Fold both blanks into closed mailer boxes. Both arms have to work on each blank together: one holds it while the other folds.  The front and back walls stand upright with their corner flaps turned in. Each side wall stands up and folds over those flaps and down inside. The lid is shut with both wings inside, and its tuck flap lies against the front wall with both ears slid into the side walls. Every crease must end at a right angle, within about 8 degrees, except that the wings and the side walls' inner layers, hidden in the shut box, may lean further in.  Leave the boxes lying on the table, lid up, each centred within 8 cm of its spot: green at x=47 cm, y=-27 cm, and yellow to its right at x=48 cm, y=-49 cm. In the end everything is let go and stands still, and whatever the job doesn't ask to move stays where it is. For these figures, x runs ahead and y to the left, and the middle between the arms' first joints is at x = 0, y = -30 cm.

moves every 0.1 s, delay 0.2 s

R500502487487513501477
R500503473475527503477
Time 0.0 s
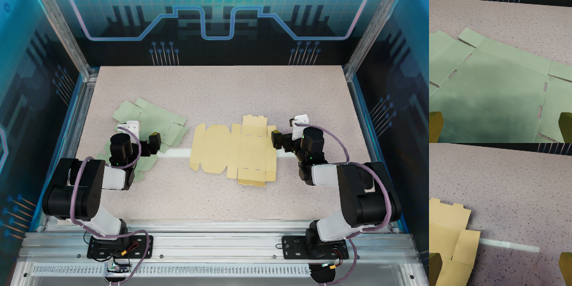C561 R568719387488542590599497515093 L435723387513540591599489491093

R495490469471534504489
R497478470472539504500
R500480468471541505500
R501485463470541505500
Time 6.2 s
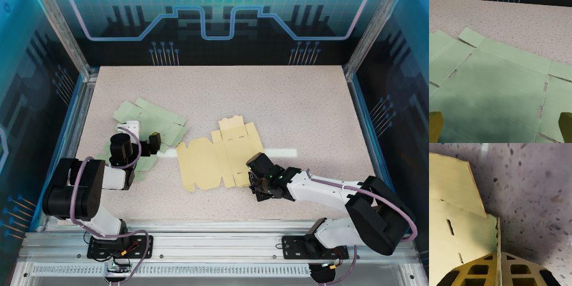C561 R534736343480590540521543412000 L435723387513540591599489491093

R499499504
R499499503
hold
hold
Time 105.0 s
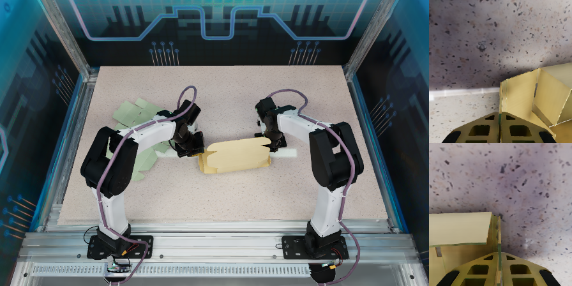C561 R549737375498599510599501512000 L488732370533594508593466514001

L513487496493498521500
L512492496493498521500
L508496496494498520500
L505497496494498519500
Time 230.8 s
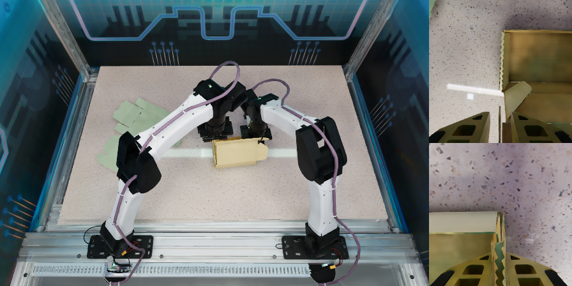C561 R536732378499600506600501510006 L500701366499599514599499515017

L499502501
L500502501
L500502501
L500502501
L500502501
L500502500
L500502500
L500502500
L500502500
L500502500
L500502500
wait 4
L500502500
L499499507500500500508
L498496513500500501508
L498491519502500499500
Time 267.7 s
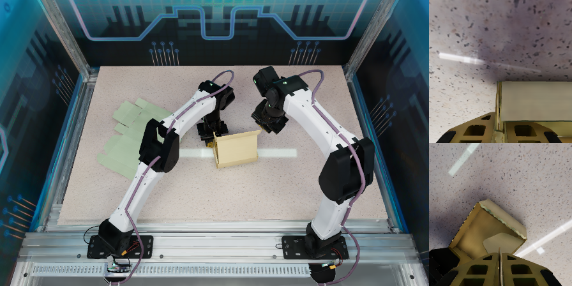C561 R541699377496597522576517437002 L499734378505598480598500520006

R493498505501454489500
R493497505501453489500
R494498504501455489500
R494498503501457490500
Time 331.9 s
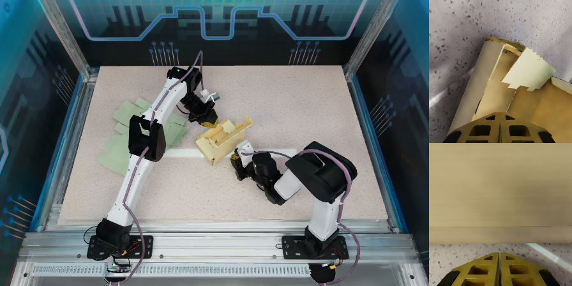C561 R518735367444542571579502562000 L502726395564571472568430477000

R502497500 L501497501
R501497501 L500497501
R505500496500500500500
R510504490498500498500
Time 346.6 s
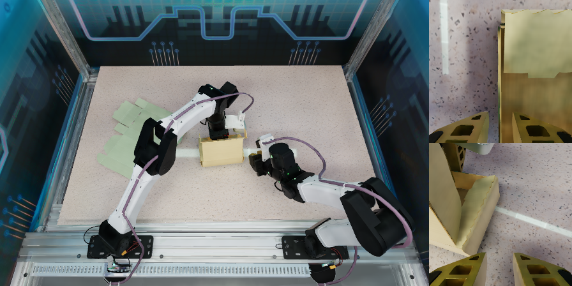C561 R539724366462560570591512540020 L507732387515599500512498401019

R489505492458501510509 L505473500500501493500
R489504493458505511500 L505477500500501494500
R494500497459509510500 L498473507501500492500
R494496499460510510500 L493468513501499490500
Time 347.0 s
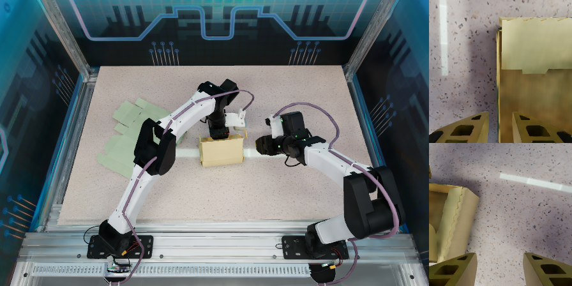C561 R544720374460578547591529530036 L507730386516599499512497401019

R486497498462504504500 L486469513497484490514
R478500496464497499500 L483469509494471490514
R471502495465492496500 L484470502491461491507
R469502492465491494500 L485469497489457491500
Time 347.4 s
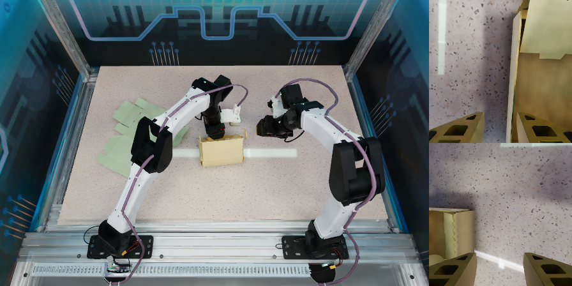C561 R544717386461589523592538509036 L502729390518598498524494403033

R459504480468491489500 L486467496489455491500
R452506468472492484500 L486466498490454491500
R456510457476494482500 L488467495489455489500
R464513458481496481500 L491468492489457487500
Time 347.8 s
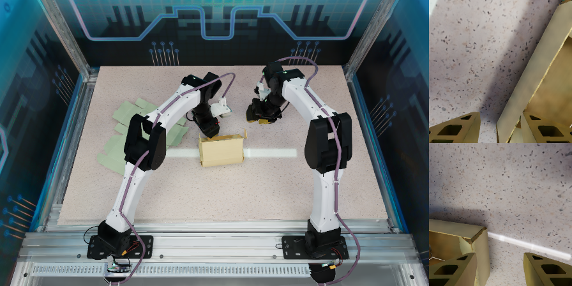C561 R535717394466594504594534508036 L496728390521598495557484419033

R484512465485500486500 L495468491490458486500
R496509475489501491500 L498468494491458485500
R502505480491502494500 L499468496492459484500
R500504484493502496500 L499469497493459484500
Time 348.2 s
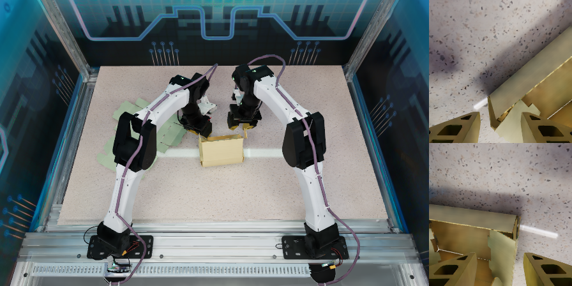C561 R522719387478597491597523512036 L489727386526596491584473454033

R499503485493502497500 L497470496493461485500
R498504485494501497500 L497470496494462486500
R498504485494501497500 L502470501498474488500
R497504485494501498500 L506472505502484490500
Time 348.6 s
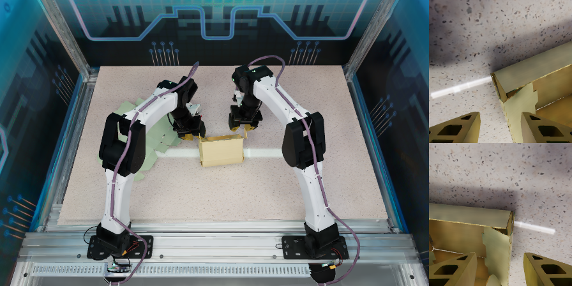C561 R523719387481598490597520511036 L484726381535593491593465494033

R498503487494501498500 L509474508504492491500
R498503489495500498500 L508476506505496492500
R498504491496499499500 L507476505505497492500
R497503495 L507476504505498493500
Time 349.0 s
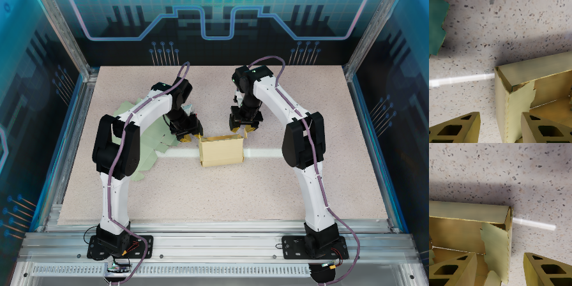C561 R524719385482598487598519508036 L483725381538592494592462511033

R497501498 L505478504505499494500
L503485504504500496500
L502494502
hold
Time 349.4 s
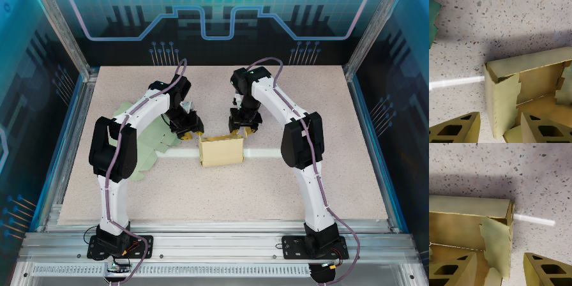C561 R524720383483597485598518508036 L485720381543590497590458511033

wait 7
R499504499501500497500
R500509498502500492500
R500514497502500489500
R502518497503500487500
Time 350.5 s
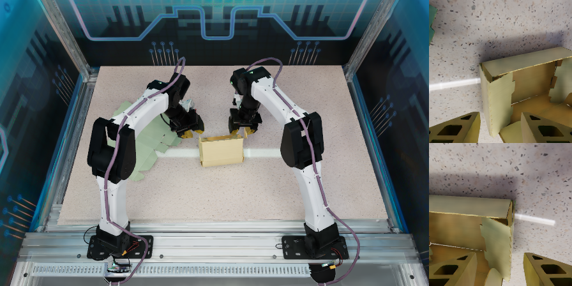C561 R523720383483597484598518509036 L485719382544590499589456511033

R504520500503501488500
R506520502503502490500
R507522504502502492500
R507524504502502492500
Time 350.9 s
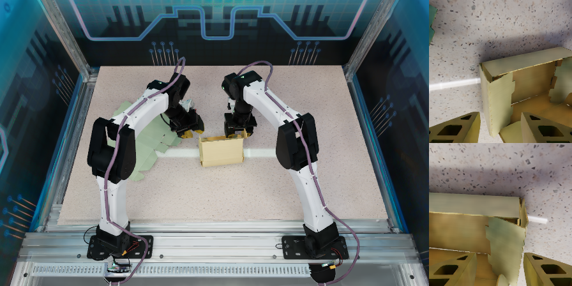C561 R521723381491598485599511511036 L485719382544590499589456511033

R506519504502502494500
R505514503502501495500
R505513503503501495495
R506516504503501494495
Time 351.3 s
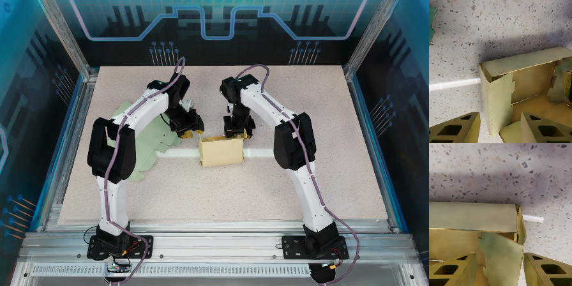C561 R521727381494599484599507511036 L485719382544590499589456511033

R506517503503501493490
R506516503503501493490
R507515502502501494490
R508514502502501495490
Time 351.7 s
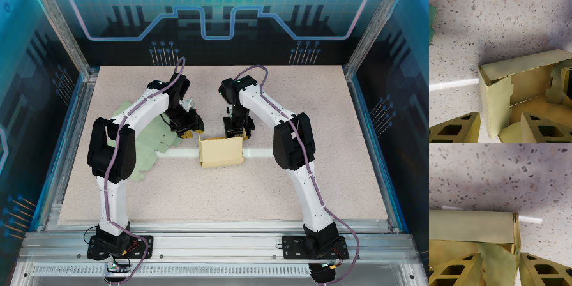C561 R521729381496599485599506511026 L485719382544590499589456511033

R510512502501502495490
R511511502501502495492
R510510503502502496494
R510509503502502496495
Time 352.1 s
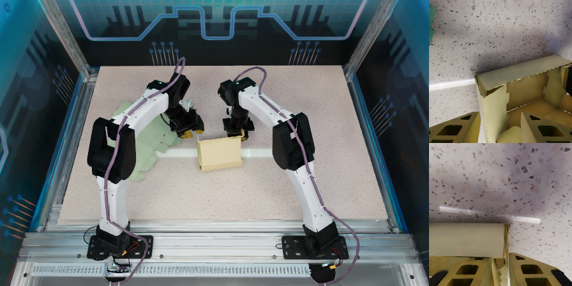C561 R521730381498599485599504511010 L485719382544590499589456511033

R510509503502502496495
R509509502501502496495
R508509502501502497495
R507509502501502497495
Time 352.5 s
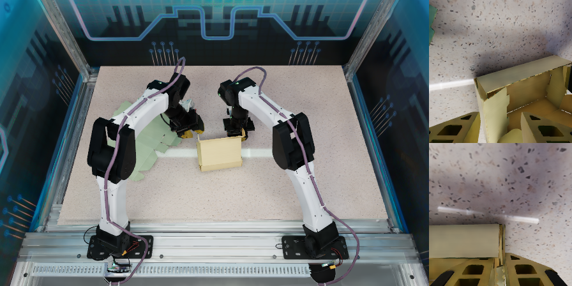C561 R522730381499599486599503512006 L485719382544590499589456511033

R506509502501501497505
R505509501501501497500
R506509502501501497500
R506509502501502498500
R506509502501502498500
R505509501
R505509501501501497500
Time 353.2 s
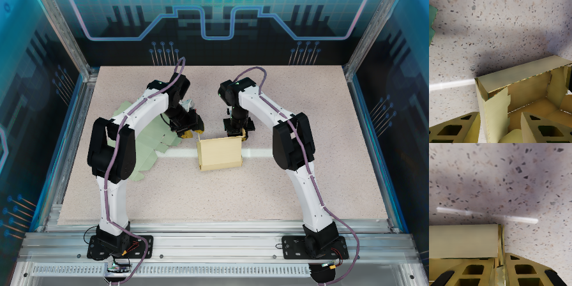C561 R522730381499599486599503512006 L485719382544590499589456511033

R505509501500501497500
R505509501500501497500
R505509501500501497500
R505509501500501497500
R505509501500501497500
R505509501500501497500
R505509501500501497500
R504506500500501497500
R503503500500501497500
R502501500500502497500
R502498500500502497500
R502498501500502497525
R502498501500501497525
